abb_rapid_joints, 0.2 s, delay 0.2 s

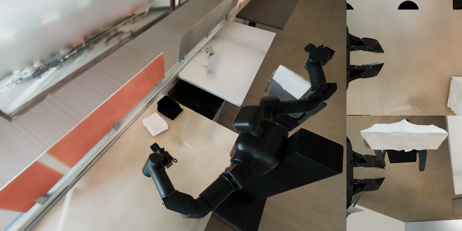R joints -83 -149 65 -86 18 55 81, -234 -882 473, -31 -60 -74, -34 -65 68, 26. L joints -107 72 -107 -99 153 78 59, 375 329 146, 0 -1 -100, -29 -96 1, 32. Camera 140 601 1268, 32 -48 -82, -83 -55 0
T_ROB_R: MoveAbsJ [-82.6,-148.6,65.4,-86.0,17.6,55.4,80.9], vmax, fine, tool0;
T_ROB_R: g_MoveTo 26.3;
T_ROB_L: MoveAbsJ [-107.3,71.7,-106.5,-98.7,152.9,77.7,59.3], vmax, fine, tool0;
T_ROB_L: g_MoveTo 32.0;

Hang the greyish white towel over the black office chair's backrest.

Stop;
